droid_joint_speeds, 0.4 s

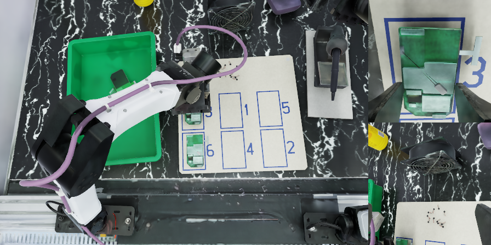R joints 9 81 81 -23 -11 28, 418 -190 331, 87 33 -38, 11 -86 -49, 88. L joints -40 110 74 -39 -12 -42, 298 68 33, 32 0 -95, 5 -100 2, 43. Camera 3 11 850, 29 9 -95, 4 -100 -8

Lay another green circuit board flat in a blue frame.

[0.00, 0.00, 0.00, 0.00, 0.00, 0.00, 0.00, -0.01, 0.05, -0.02, 0.01, -0.02, -0.04, 0.66]
